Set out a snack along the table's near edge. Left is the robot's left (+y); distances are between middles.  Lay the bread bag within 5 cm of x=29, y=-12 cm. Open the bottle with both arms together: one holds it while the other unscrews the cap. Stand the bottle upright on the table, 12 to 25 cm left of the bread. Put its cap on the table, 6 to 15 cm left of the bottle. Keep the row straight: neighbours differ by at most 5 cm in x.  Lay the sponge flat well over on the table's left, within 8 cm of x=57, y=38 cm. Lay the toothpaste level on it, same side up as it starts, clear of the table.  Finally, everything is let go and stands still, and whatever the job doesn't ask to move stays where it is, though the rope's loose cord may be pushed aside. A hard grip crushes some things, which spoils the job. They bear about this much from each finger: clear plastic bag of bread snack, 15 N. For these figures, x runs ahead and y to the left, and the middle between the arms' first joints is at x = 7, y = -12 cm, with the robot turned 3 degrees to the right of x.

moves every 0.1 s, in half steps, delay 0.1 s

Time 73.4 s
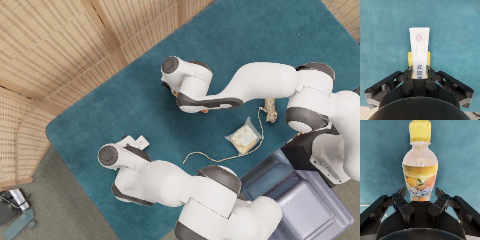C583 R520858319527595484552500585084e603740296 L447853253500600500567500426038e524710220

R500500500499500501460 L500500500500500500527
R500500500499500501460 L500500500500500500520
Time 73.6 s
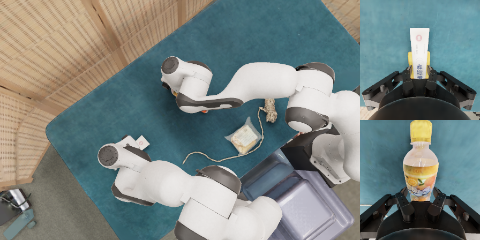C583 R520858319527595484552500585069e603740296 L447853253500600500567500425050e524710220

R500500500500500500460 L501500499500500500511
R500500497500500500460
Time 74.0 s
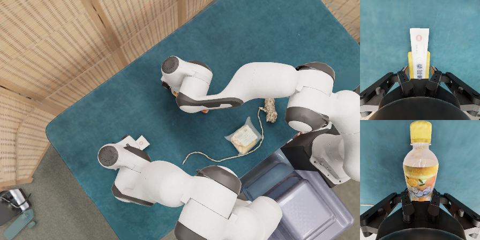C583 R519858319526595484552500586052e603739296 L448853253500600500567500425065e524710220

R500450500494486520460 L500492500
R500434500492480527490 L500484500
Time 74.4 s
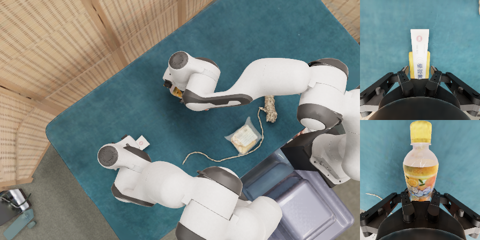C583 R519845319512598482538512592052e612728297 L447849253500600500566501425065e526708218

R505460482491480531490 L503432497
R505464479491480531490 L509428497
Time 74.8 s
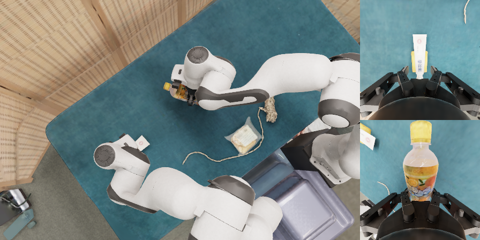C583 R519838315495597477522523595052e621719297 L448836253500600501566501425065e533703213

R500484477492480524490 L524454502
R503484480494488520490 L521456502
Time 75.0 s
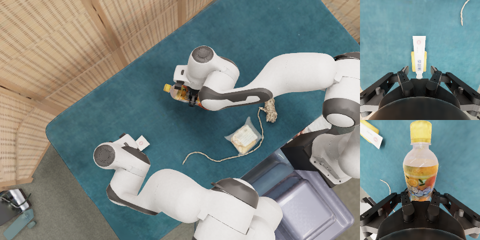C583 R518837313489596474513527595052e623717298 L450833254500600500566500425065e536701210

R510486482495488518490 L530454502499502499500
R501486472494482525490 L538466502
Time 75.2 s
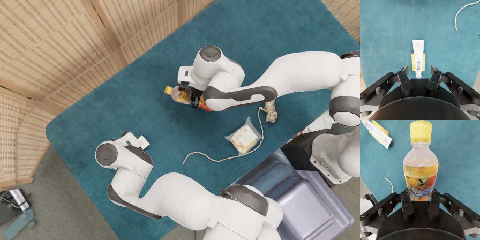C583 R520836312486595473510528595052e626716298 L452828254500600501566501425065e539699208

R502492476494488520490 L534472506
R509494480495488518490 L539466506
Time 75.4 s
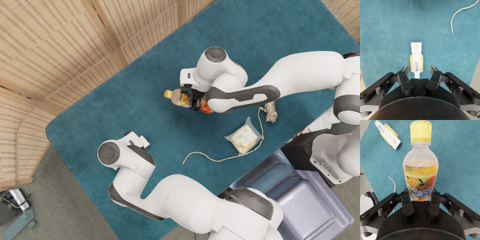C583 R520835309479593469500532595052e628715298 L457823255500600500565500424065e543698205

R501492472494480525490 L544472502500502500500
R502494473494486520490 L537478506
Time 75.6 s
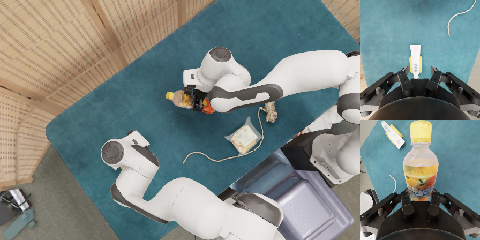C583 R519834307476591467494532594052e630714299 L459822255500600500565500424065e545697203

R509500478494488520490 L541468508
R501496469492482524490 L542468504497502500500
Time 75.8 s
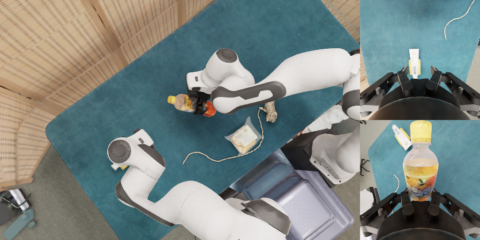C583 R520834304471589464487534593052e632714301 L464819256500600501565501424065e549696200

R501498472493488521490 L539476506
R506504477494488520490 L542470506
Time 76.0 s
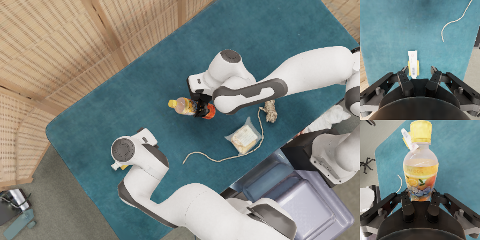C583 R520834301466585460478535591052e634714303 L468816257500600500564500423065e552695197

R502500468494482525490 L542472504
R502498470494488520490 L538474505
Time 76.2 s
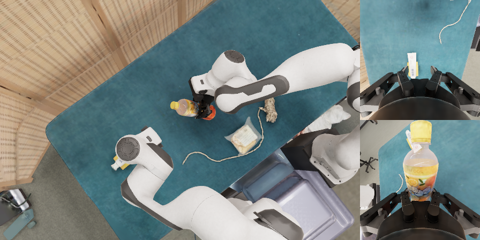C583 R521834298463582456471534589052e636715306 L472813258500600500564500423065e556694194

R506502477495488518490 L541468508500502500500
R502498468494482525490 L544470505
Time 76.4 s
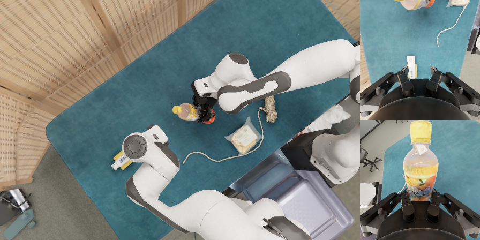C583 R521834296459578453464534587052e638717310 L476810259500600500564500423065e559694191

R502498470493488521490 L538476508
R507506479494488520490 L542470506499502501500
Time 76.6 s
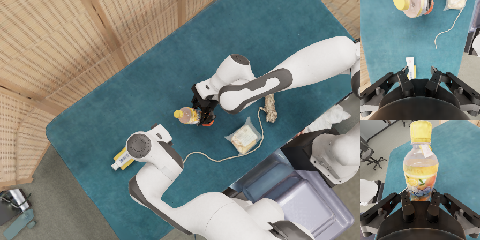C583 R521834292456573448456533584052e640719314 L481807260500600500563500422065e562694189

R503498469495480524490 L542472504
R501496469494486520490 L539476506
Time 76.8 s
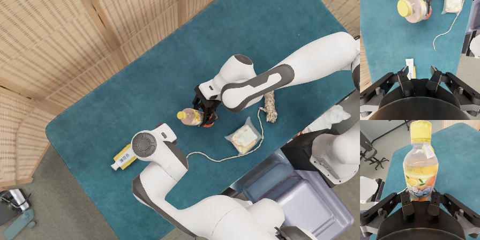C583 R522834289454569445449531581052e642723318 L484804260500600500562500422065e565694186

R506504477494488520490 L541470508500502500500
R506500472495482524490 L544472505
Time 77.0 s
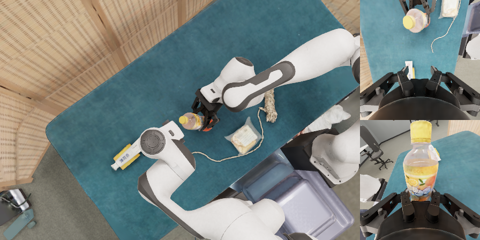C583 R522835286452565441443529577052e645727323 L489801261500600500562500421065e568695182

R501496472493488518490 L539476509
R505504476494488520490 L547474508500502500500
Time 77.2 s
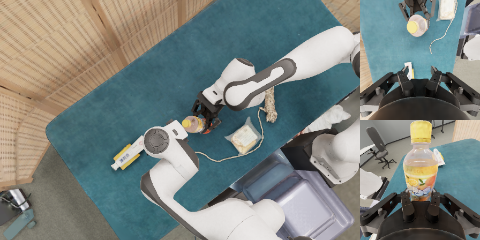C583 R523835282450558435436526572052e647732327 L495797262500600500561500421065e571695180

R506500469497482525490 L548478507
R503498472493486518490 L544482508
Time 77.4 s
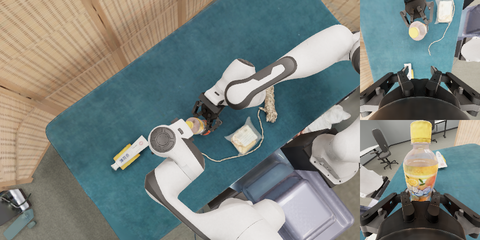C583 R523834280450555433431522569052e648736330 L497796263500600499560500420065e573696178

R505502479493488518490 L548480509
R505498473495482524490 L552486508
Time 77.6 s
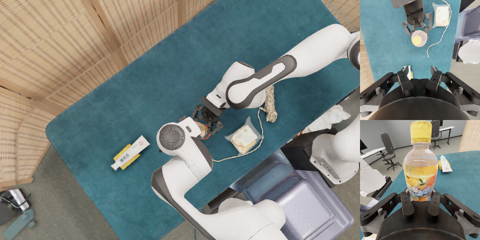C583 R524835277450550429427519565052e650742333 L502793264500600500560500420065e576696175

R503498472495486518490 L546490511
R505506476495486518490e521574530 L551492509501502501500
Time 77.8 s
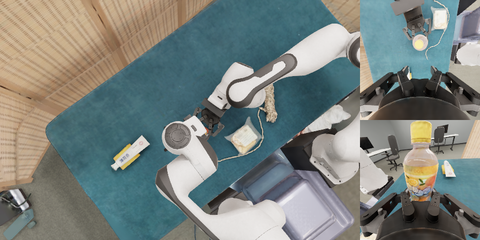C583 R524835274451544425421514560052e651746336 L507792265500600499560500420065e577697173

R505498470494482525490e525586529 L552502508
R503498475493488518490 L548504509
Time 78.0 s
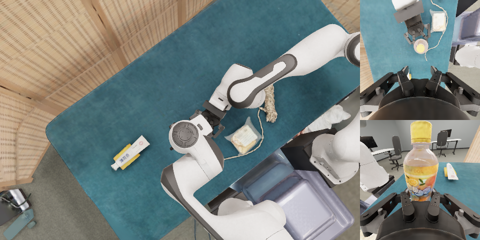C583 R524835271452540422417509555052e653753338 L512792265500600500559500420065e579698171

R504506487494492514490 L548504509
R502498487501488513490e511546509 L544508508
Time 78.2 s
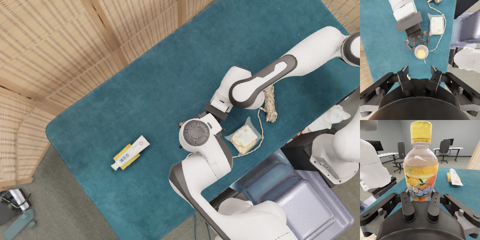C583 R525835269452534419415505552052e655761340 L517792267499600500559500419065e580699168

R499494482497490511490e513558510 L548510509
R500506494 L531518506
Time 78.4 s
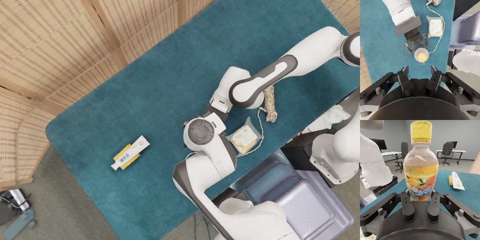C583 R525834266455532417412501548052e655764341 L522793267500600500559500419065e581699168

R504502504 L513528504
R501496504 L511534503
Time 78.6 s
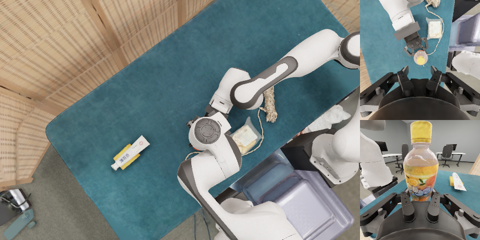C583 R525836266454530416412500548052e657769342 L524795268500600500559500419065e582700167

R499496499e507514502 L513526507
Re508524503 L508516506
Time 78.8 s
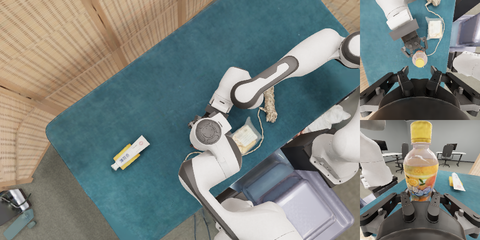C583 R525835266455531416412500548052e657769342 L526799268500600500559500419065e581699167

L504510504
L503512503
